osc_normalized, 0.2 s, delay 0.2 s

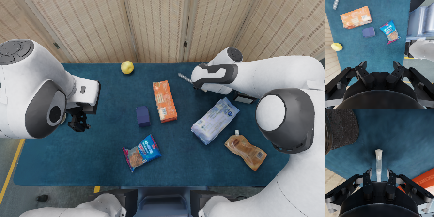R 641 -191 37, 18 26 -95, -81 58 0, 48. L 338 252 322, 3 1 -100, -100 1 -3, 85. Camera 130 -17 875, 39 3 -92, 2 -100 -2

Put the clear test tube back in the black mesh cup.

[-0.002, -0.001, -0.030, -0.007, 0.004, -0.001, 0.80, 0.000, 0.000, 0.000, 0.000, 0.000, 0.000, -1.00]
